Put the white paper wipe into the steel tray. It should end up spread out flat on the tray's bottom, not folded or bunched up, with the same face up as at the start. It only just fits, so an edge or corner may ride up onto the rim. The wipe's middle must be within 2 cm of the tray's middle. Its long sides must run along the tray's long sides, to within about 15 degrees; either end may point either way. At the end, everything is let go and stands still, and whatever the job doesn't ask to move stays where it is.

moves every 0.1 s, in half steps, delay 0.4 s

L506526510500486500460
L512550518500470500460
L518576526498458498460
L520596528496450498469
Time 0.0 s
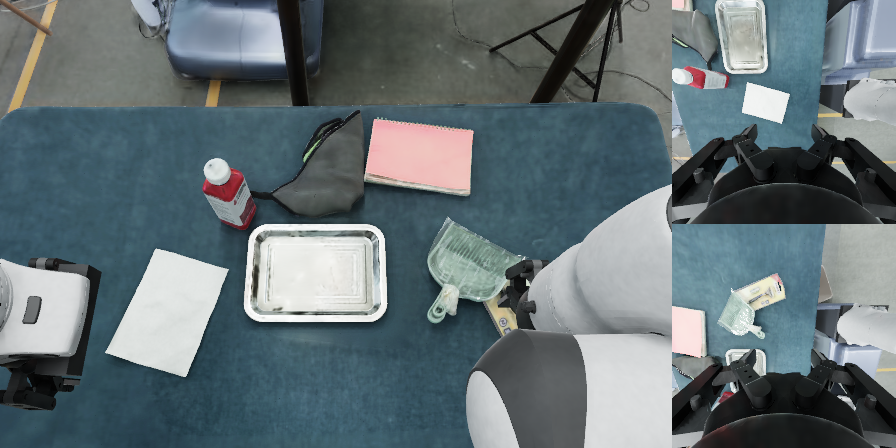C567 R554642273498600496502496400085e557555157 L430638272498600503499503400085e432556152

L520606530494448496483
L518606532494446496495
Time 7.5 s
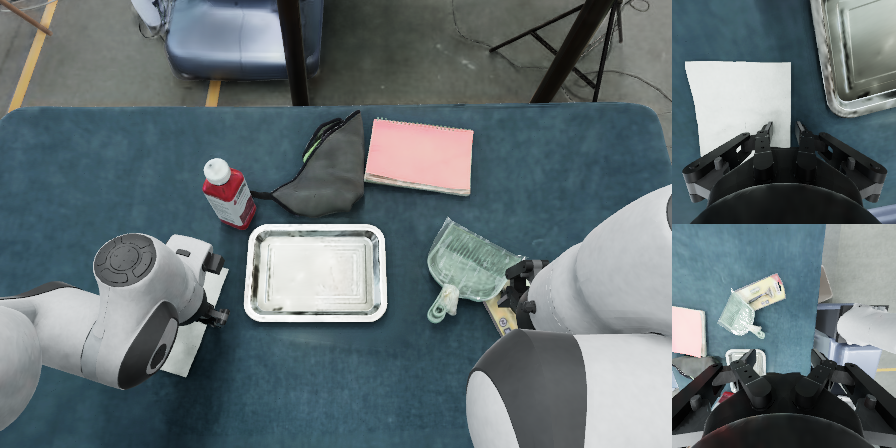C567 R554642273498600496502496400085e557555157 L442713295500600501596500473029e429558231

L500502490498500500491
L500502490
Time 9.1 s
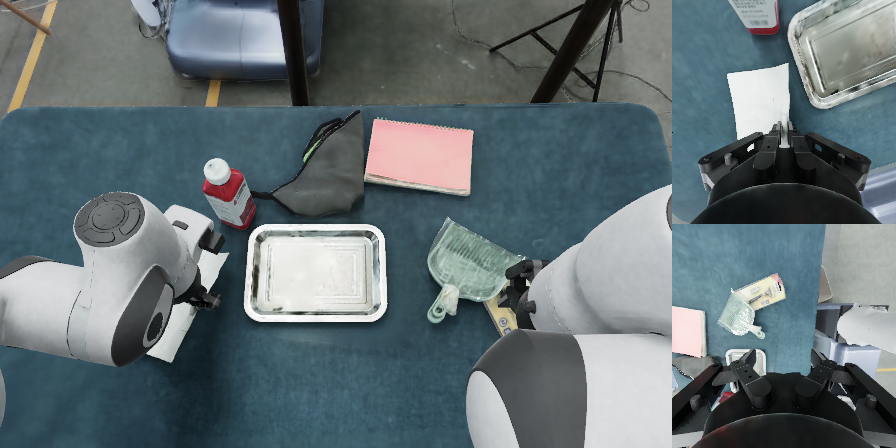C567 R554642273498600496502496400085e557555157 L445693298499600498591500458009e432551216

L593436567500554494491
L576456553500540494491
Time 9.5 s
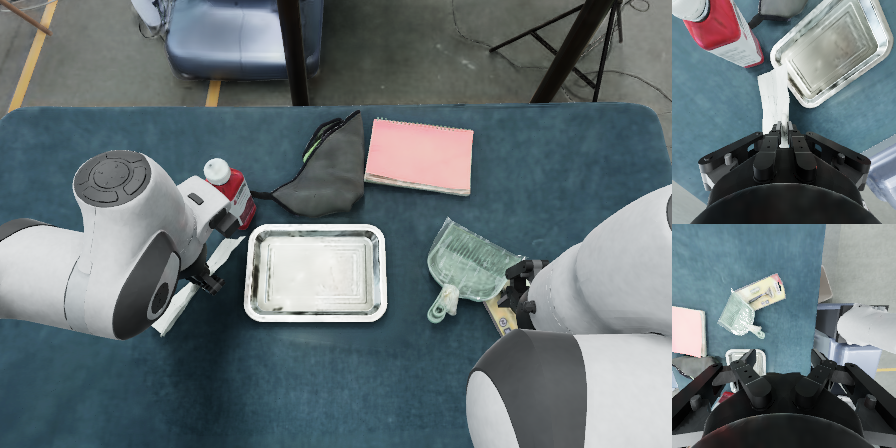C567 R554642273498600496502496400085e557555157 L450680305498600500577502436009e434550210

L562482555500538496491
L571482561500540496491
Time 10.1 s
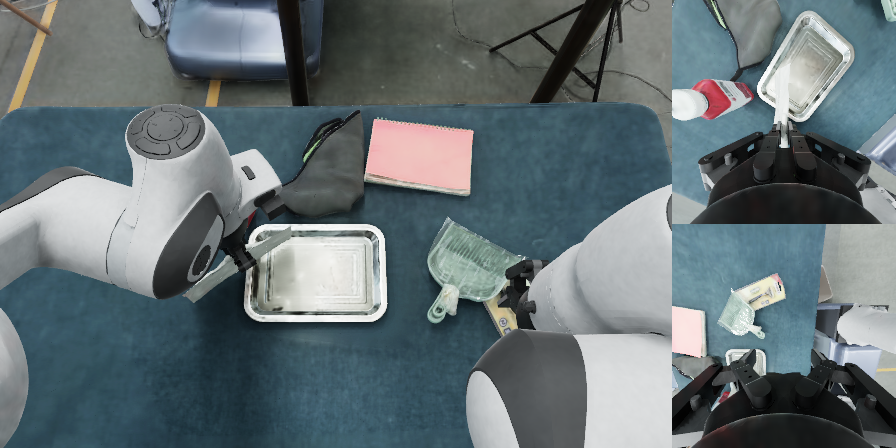C567 R554642273498600496502496400085e557555157 L465675313499600500556501417009e435552216

L567478557500538498491
L571478559500538496491
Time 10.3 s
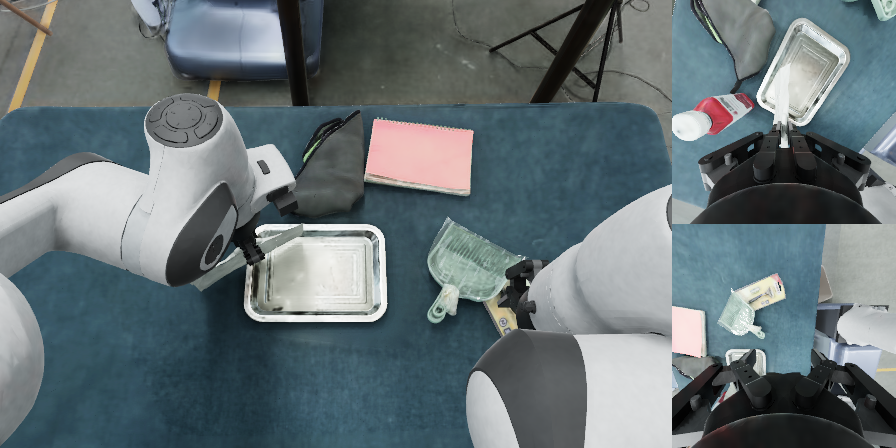C567 R554642273498600496502496400085e557555157 L469674316499600500548500412009e436553219

L569478557500538498491
L566478555500538498491
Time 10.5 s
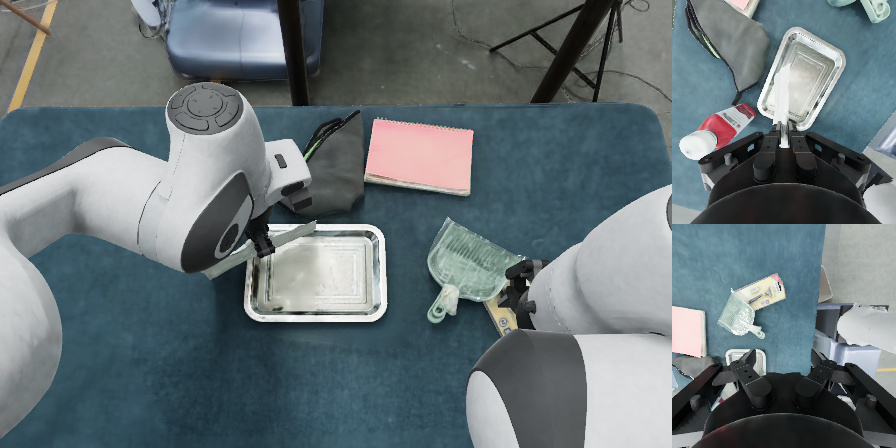C567 R554642273498600496502496400085e557555157 L473674319499600500540500408009e436554222

L552478546500530498491
L548480542500526498491
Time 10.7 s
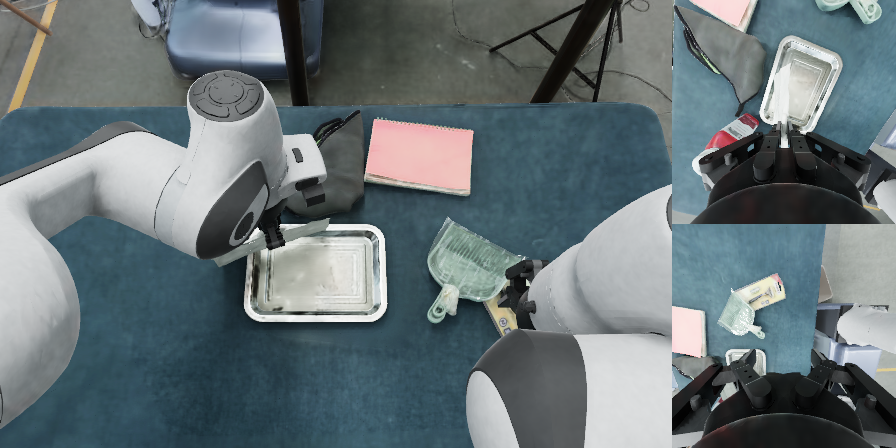C567 R554642273498600496502496400085e557555157 L478674322499600500532500405009e436556226

L542478538500524498491
L540478536502524498491
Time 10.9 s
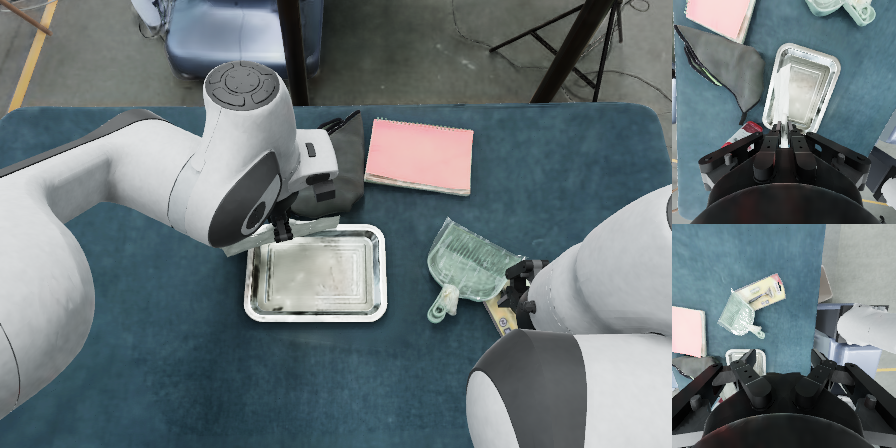C567 R554642273498600496502496400085e557555157 L481674325499600500524500403009e437557229

L538476534502522498491
L536476530502520498491
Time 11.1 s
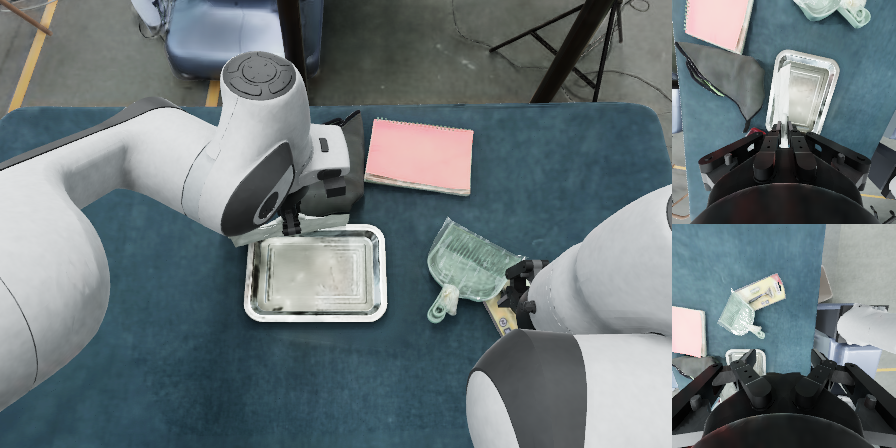C567 R554642273498600496502496400085e557555157 L485674327499600499518499402009e438559231

L534476528500518498491
L534476528500518498491
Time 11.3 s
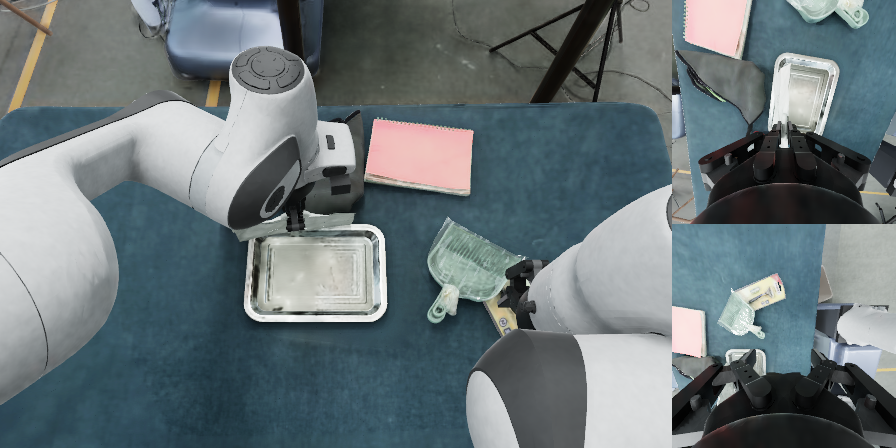C567 R554642273498600496502496400085e557555157 L486674329499600499514499401009e438560233

L534476528502518498491
L532476526502516498491
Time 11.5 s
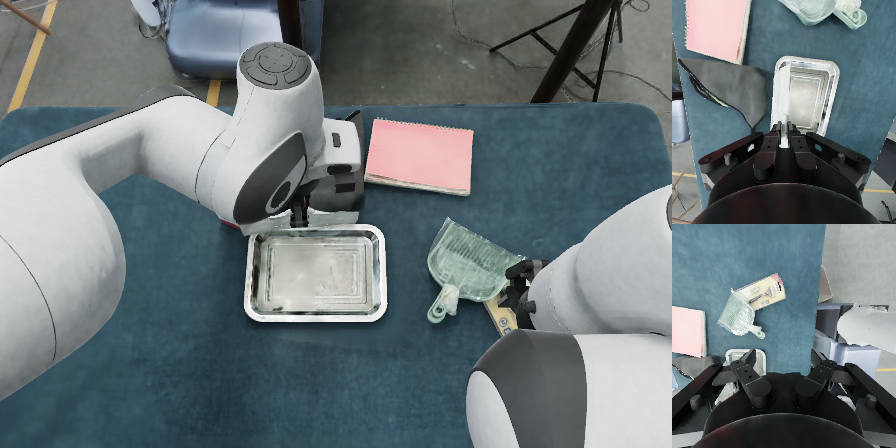C567 R554642273498600496502496400085e557555157 L488674330499600499510499401009e438561235

L526478522502512498491
L522478518502510498491
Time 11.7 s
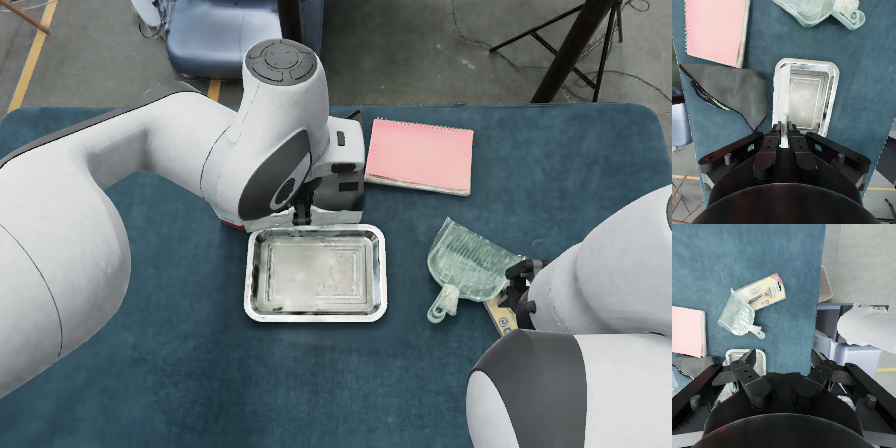C567 R554642273498600496502496400085e557555157 L489674331499600499508499400009e438562236

L518476516502508498491
L516476516502508498491
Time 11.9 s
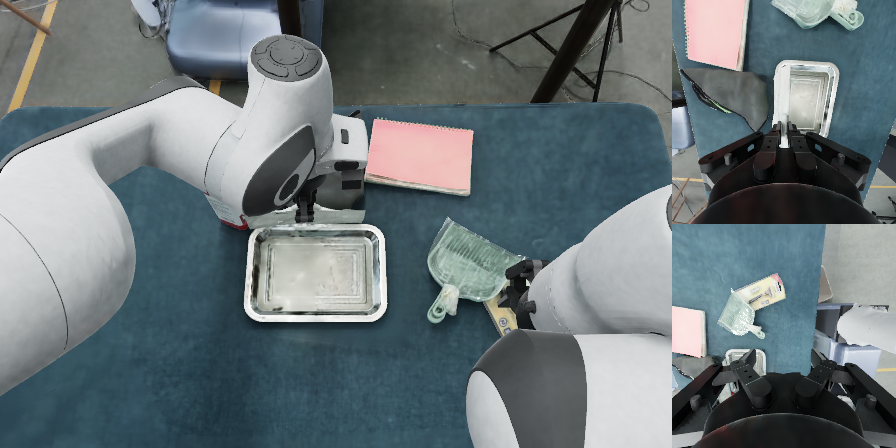C567 R554642273498600496502496400085e557555157 L490674332499600499505499400009e439562236

L516476516502508498491
L514478514500506498491
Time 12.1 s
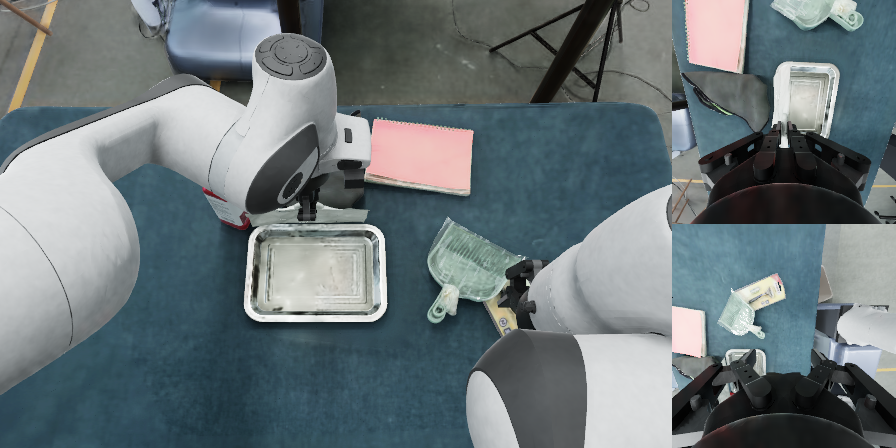C567 R554642273498600496502496400085e557555157 L491674332499600499504499400009e439563237

L512486508
L508494504
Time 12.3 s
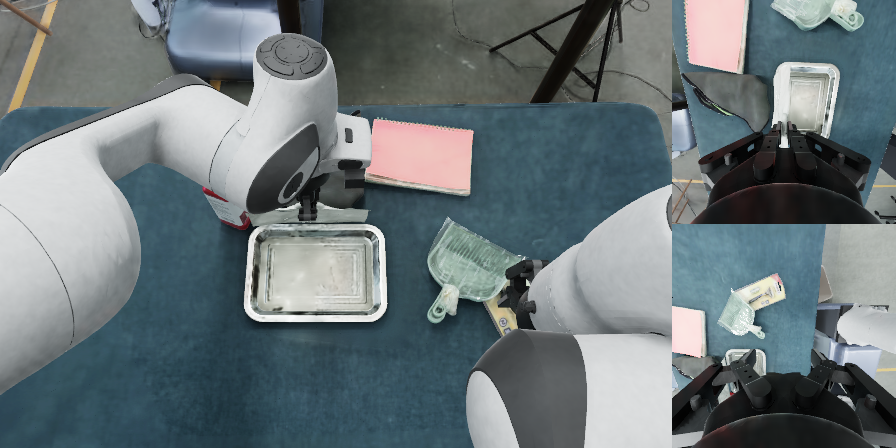C567 R554642273498600496502496400085e557555157 L492674332499600499504499400009e439563237

L504502500
L500504498
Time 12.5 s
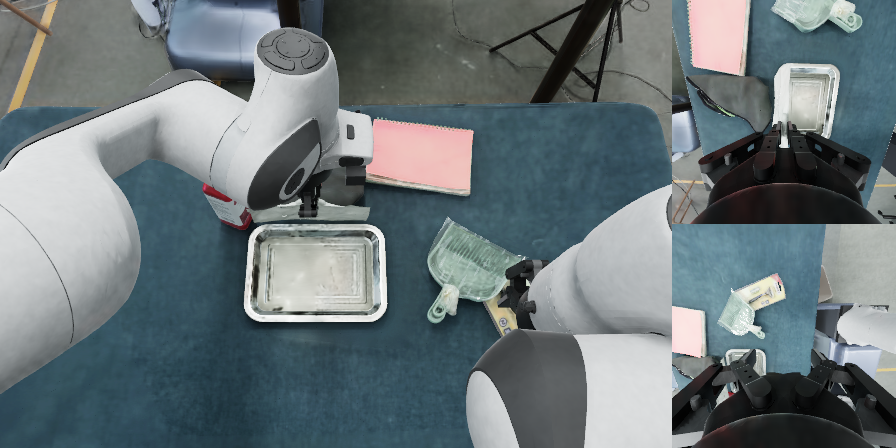C567 R554642273498600496502496400085e557555157 L492672333500600500502500400009e439563237

L500504498
hold
